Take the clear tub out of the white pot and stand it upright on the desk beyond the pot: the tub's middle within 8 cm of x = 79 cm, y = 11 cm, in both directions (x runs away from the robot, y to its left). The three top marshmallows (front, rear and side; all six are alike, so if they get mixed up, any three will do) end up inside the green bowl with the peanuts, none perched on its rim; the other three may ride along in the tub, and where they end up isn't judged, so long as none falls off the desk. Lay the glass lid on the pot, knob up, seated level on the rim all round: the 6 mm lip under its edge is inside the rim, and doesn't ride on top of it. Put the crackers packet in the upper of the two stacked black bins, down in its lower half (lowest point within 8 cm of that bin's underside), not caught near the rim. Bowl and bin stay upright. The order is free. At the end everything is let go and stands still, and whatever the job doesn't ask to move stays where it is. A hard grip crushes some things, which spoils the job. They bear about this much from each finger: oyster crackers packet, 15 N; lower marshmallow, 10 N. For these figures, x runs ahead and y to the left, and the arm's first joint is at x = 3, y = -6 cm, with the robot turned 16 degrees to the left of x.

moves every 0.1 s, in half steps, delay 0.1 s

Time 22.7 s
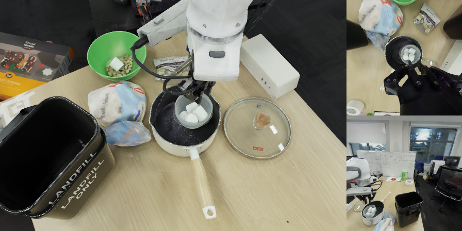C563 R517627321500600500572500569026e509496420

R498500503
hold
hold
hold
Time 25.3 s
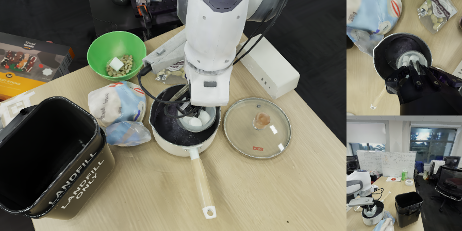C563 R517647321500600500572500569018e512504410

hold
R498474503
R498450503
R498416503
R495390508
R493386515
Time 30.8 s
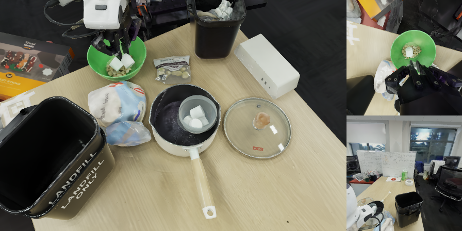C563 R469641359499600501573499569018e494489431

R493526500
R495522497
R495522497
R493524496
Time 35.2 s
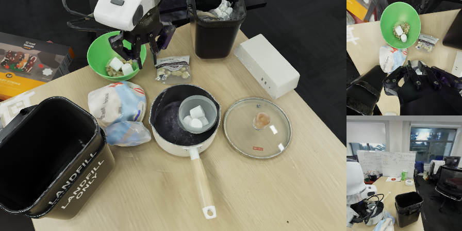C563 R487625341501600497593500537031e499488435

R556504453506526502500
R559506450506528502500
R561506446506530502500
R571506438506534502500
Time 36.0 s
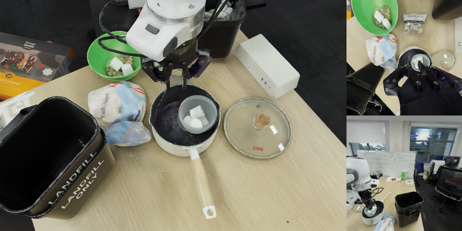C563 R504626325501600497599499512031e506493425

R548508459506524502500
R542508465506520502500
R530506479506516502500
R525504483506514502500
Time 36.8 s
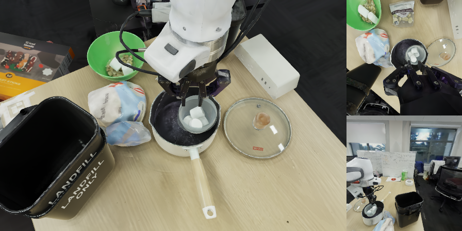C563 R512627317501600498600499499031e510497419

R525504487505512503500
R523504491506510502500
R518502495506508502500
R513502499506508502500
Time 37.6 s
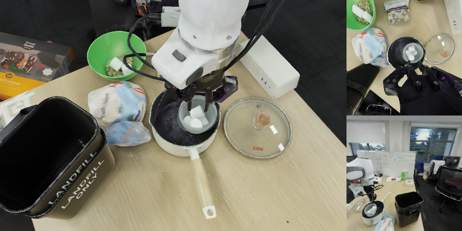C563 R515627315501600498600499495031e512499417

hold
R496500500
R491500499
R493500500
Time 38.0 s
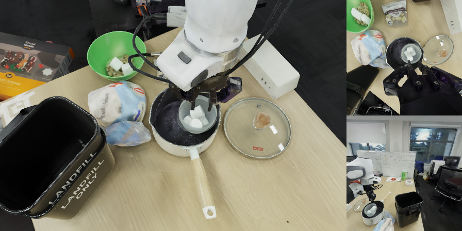C563 R517627315501600500600499493031e513500416

R494500501
hold
hold
hold
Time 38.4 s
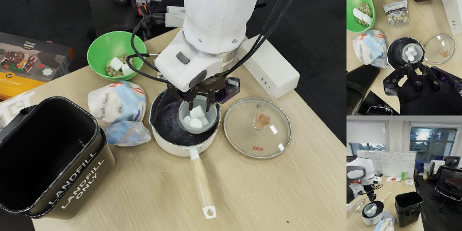C563 R516627315500600500600500493031e513500416

R502522501500502500500
R502546501500506500500
R502570501498508499500
R504586498497510498500
R508580495497510498500
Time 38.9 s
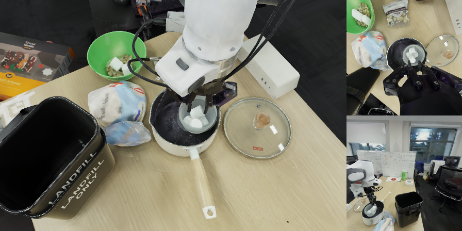C563 R515634315498600502600502491031e514502413

R509568497496508495500
R509552494496504495500
R511542490494504494500
R509538489494502494500
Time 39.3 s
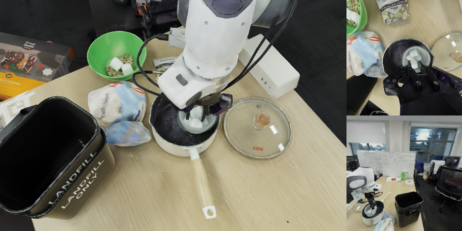C563 R515643316497600502599503489031e516506410

R509538489495502492500
R506528490497502493500
R506520490497502493500
R506510487495502492500
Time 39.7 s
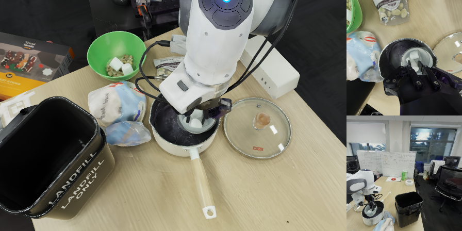C563 R515648316497600502599504488031e517509408

R506506487495502492500
R506504490495502492489
R506504490495500492489
R504504493496500495493
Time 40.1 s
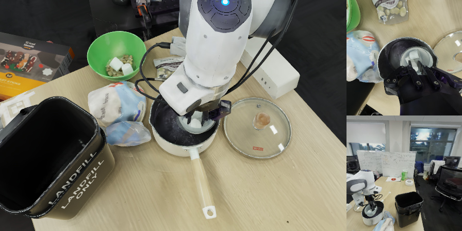C563 R516648316498600501599502487020e517509407

R500504496
R501502498
hold
hold
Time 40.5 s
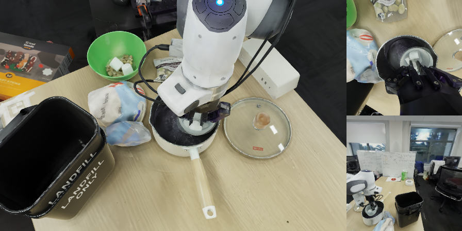C563 R516648315500600500599500487020e516509407

hold
hold
hold
R500474507
R501448510
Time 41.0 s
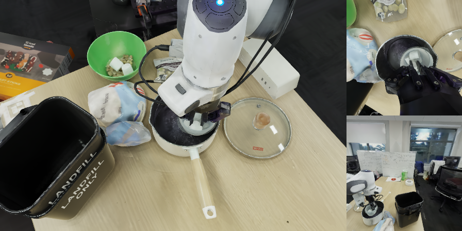C563 R516648315500600500599500488020e516509407

R501410510
R499380513
R496376521
R494386525
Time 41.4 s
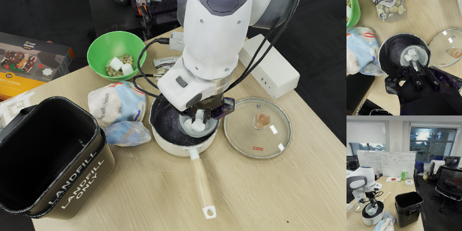C563 R517639313501600498599499488020e515506410

R493424529
R492458531505504503500
R492482531506504506500
R492492528506504506500
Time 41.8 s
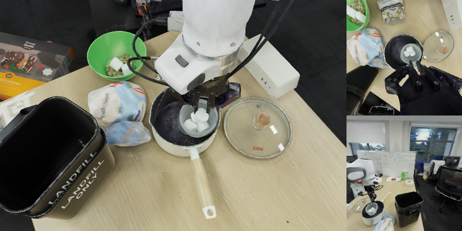C563 R517628313503600498599497489020e513501415

R491492525506504506500
R493488522504504505500
R494488517504504505500
R497488512
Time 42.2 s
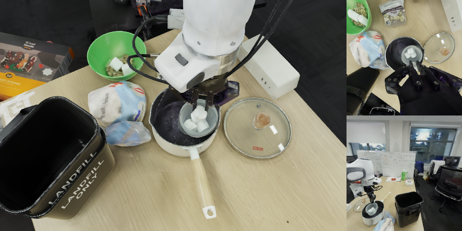C563 R516629315501600500599499489020e513500416

R499492509
R500496504
hold
hold
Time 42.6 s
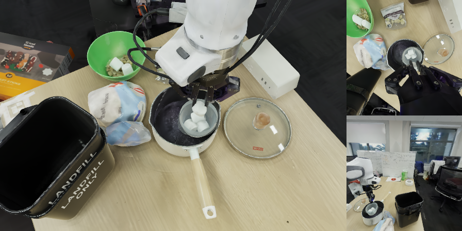C563 R516627316500600501599500487020e513499417

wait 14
R481498514
R464494534
R443492556
R432486573
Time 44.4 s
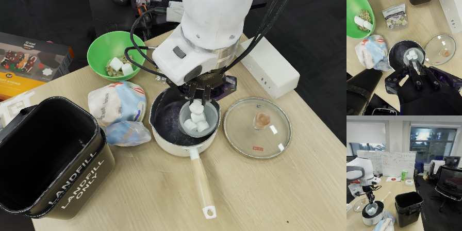C563 R513628319499600502599502486020e512498419

R430480579
R432478584496496495500
R433478585496496495500
R435480587495496497500
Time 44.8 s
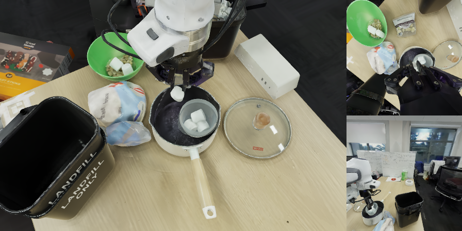C563 R503627327498600502599502486020e508494423

R435484587495496497500
R435488587495494497500
R436490585496494495500
R434492584496496495500
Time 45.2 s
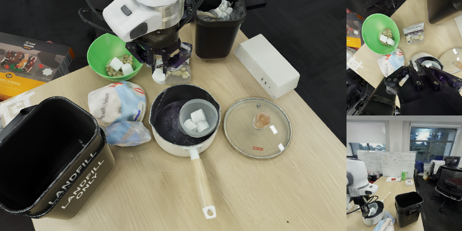C563 R493626338498600502599503486020e503490430

R435494582494496494500
R436494580493496496500
R438500581493496496500
R439506580495496497500
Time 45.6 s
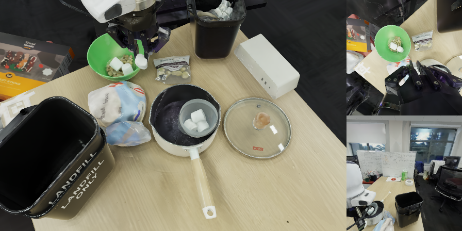C563 R482627348498600503599502486020e498487437

R442510579495496497500
R447526571495496497500
R452540564493496496500
R456550557493496496500
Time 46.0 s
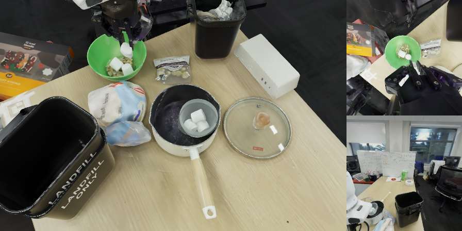C563 R473630359498600503599502486020e494485441

R466560545495496497500
R473564530
R480564520
R484558511
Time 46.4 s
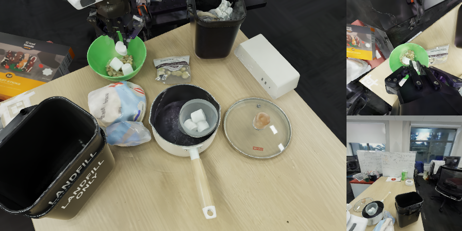C563 R468639366500600501599500487020e494487437

R486550507
R488534504
R489526502
R489520498
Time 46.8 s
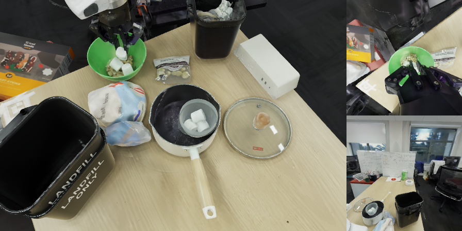C563 R467645368500600502599501488020e496489431

R491520496
R491520496
R489522495
R489522495
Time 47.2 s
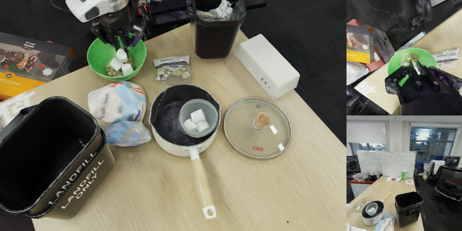C563 R467648368500600502599500488020e496490428

R489518495
R490512494
R490508494
R491504492
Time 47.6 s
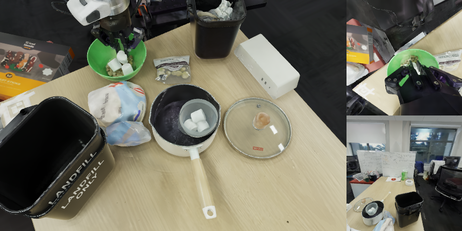C563 R467650369500600502599501488020e496491426

R491502492
R490502494
R492502495
R495502497
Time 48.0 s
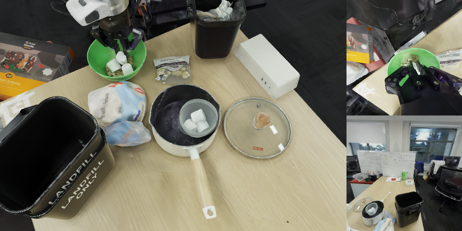C563 R466650368500600501599500488020e496492426

hold
hold
hold
hold
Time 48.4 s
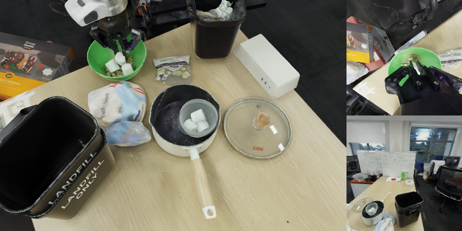C563 R465650368500600500599500488020e495492425

hold
R500498500500500500515
R500498500500500500515
R500498500500500500511
hold
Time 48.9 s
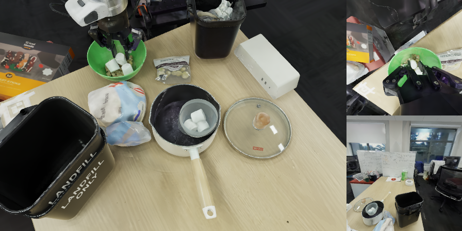C563 R465650368500600500599500488035e495492425

hold
hold
hold
hold
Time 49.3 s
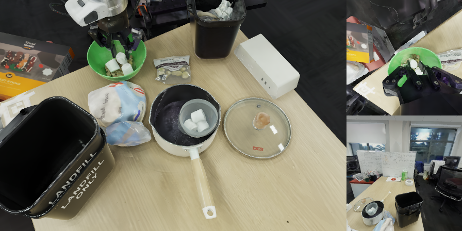C563 R465650368500600500599500488036e495492426

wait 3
R504470498
R506442494
R520402480500498500500
R539372468499496497500
R565372447499494494486
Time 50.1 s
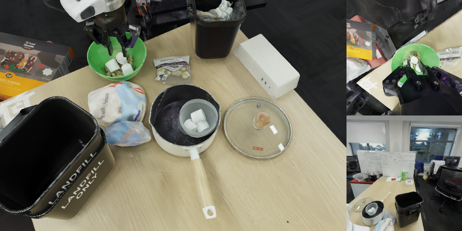C563 R464644365498600500600502491036e495489431

R580384430499492494486
R581422426502494497490
R574456426503494499500
R567482429506494502500
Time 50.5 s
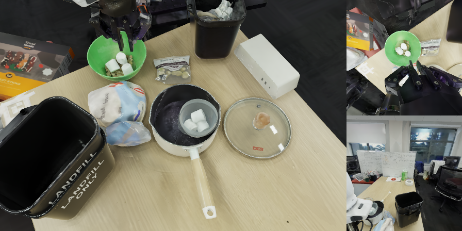C563 R475627354501600498600499496021e494485442

R547498449506496502500
R547506445506498502500
R549510439506498502500
R558508428506496502500
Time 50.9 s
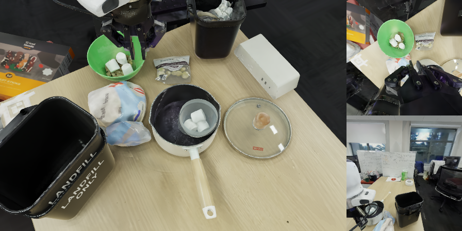C563 R482624345501600497600500501021e497486438

R550508441506496502500
R552512438506496502500
R554514435506498502500
R561514427504496500500
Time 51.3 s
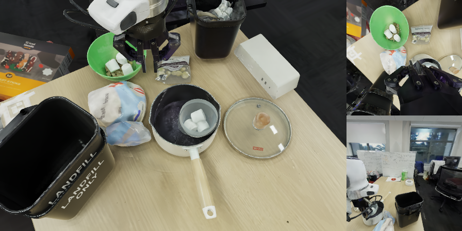C563 R489624336500600498600500504021e501489432

R550514441
R548520443506498502500
R543524447506498502500
R542524449507498500500
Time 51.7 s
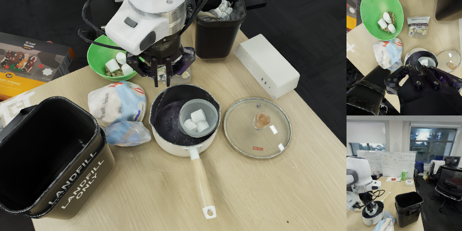C563 R496625327500600498600500508021e505492426

R542524453
R538522460506498499500
R527518472
R523518479
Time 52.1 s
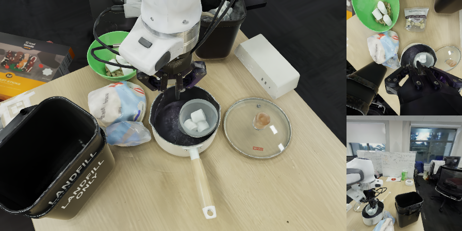C563 R501627320500600498600500510021e508496421

R520518484
R519518486
R519518486
R520518487
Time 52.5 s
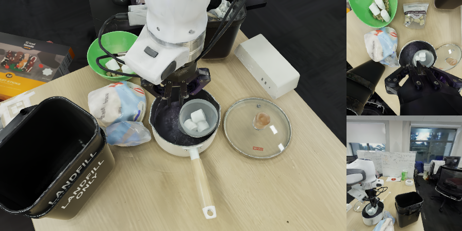C563 R503628318500600498599501510021e509498418

R520520487
R519518489
R514516493
R512512496
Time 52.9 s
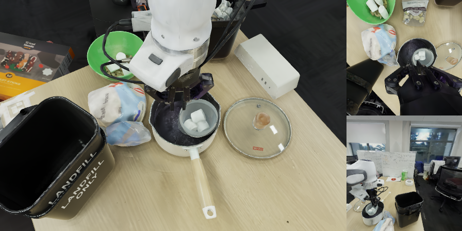C563 R504629316500600498599501510021e510499416

R510510499
R511508502
R511508502
R509508501
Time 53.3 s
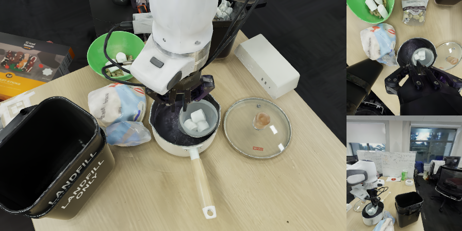C563 R505630315500600499599500510021e510500416

R504506500
hold
hold
hold
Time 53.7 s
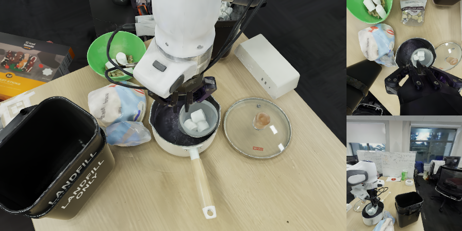C563 R506631316500600500599500510021e511500415

hold
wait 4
R500518500
R500538500
R499550497
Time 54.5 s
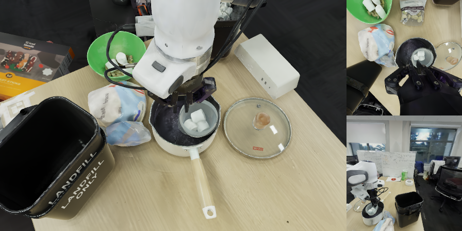C563 R506632316500600501600499509021e511501414

R499554494
R497552491
R498548489
R496544488
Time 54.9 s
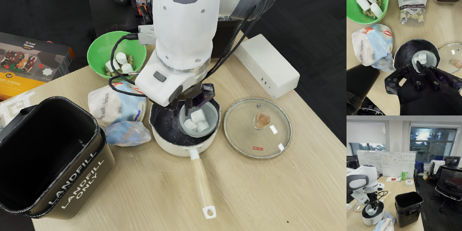C563 R506639317500600502600499508021e511504411

R496540488494498501500
R496530488494496501500
R498518489494496501500
R498510489496496500500
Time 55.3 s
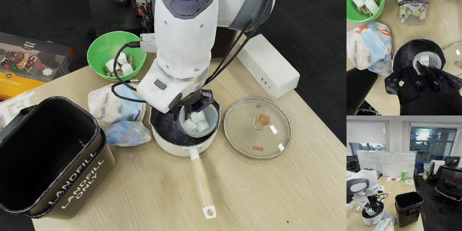C563 R506644317500600502600500507021e512506409

R498504489496496500500
R498502489496496500478
R497504491496496500478
R497504493497496501482
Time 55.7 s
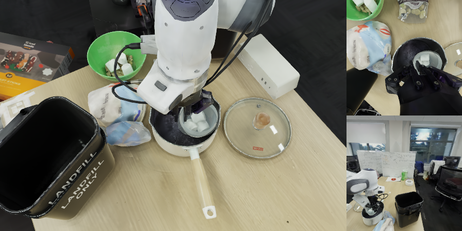C563 R506644316500600501600500507007e512506409

R496504495497496501493
R497506498
R496506500
R497506501
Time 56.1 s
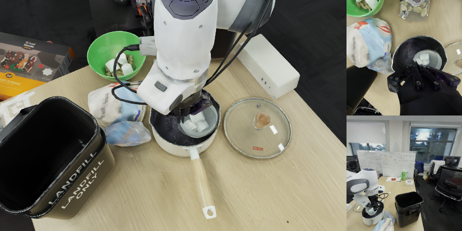C563 R506644315500600500600500509004e512506408

R496506502
R498506503
R498506503
R498506503
R489490502
R479472503
R473454504
R470436507
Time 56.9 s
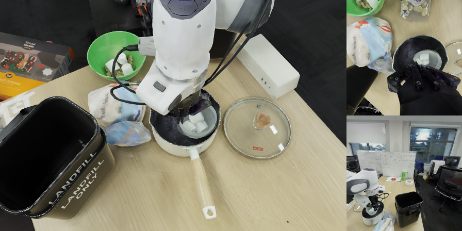C563 R505643315500600500600500509004e512506409

R477408509
R488386516
R495368518
R501356520
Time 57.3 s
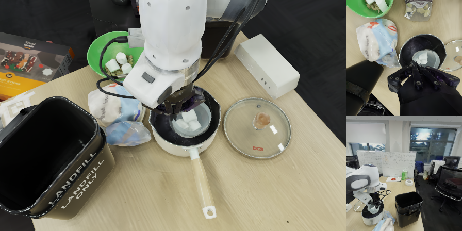C563 R502635313500600498600500509003e510503412

R502372523
R504392524505502503497
R502428523505504503497
R502456523505504503497
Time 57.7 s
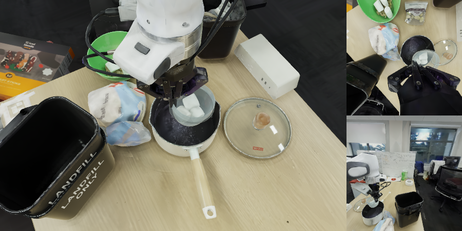C563 R502619313502600498599499511002e507497419

R500474522507504504497
R499480521506504506497
R500480519506504506497
R500480519504506505497
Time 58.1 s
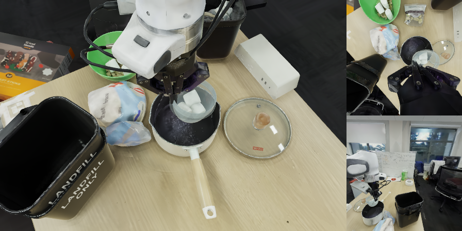C563 R502617313502600498599499511002e507496420

R502480516503504502497
R500482512
R499488509
R498496506
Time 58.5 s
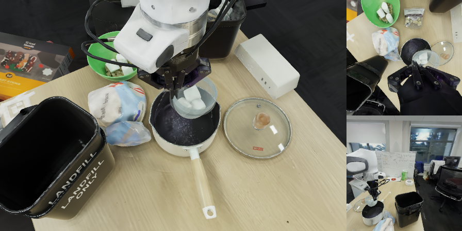C563 R502615315500600500600500509002e507495422

R500502504
R501506503
R501506503
hold
